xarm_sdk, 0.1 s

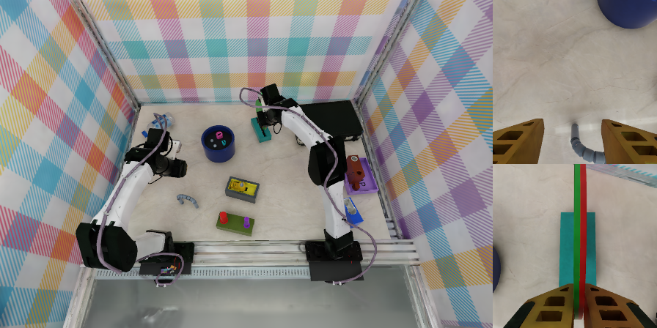R 524 -75 142, 53 17 -83, 31 -95 0, 5. L 270 274 168, 37 -5 -93, -12 -99 0, 45. Camera -172 1 967, 50 1 -87, -1 -100 -1
right.set_servo_cartesian([523.8, -75.0, 142.0, 179.9, -33.9, 17.9])
right.set_gripper_position(44)
left.set_servo_cartesian([270.0, 273.7, 167.5, 179.8, -21.9, -6.8])
left.set_gripper_position(408)

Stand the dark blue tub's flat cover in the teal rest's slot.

right.set_servo_cartesian([520.6, -77.3, 131.3, 180.7, -33.4, 17.5])
right.set_gripper_position(0)
left.set_servo_cartesian([270.0, 273.7, 167.5, 179.9, -22.0, -6.8])
left.set_gripper_position(411)
